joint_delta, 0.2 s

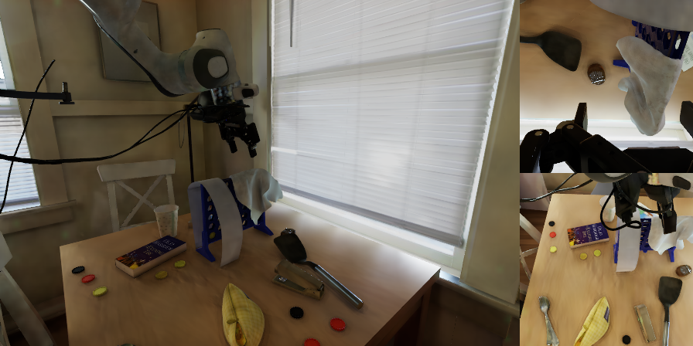R joints -17 19 26 -103 -14 140 17, 714 82 334, 33 3 -94, 1 100 4, 87. Camera 181 -517 461, 69 69 -23, 70 -71 -1

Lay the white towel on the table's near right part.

R560566497576452505563499
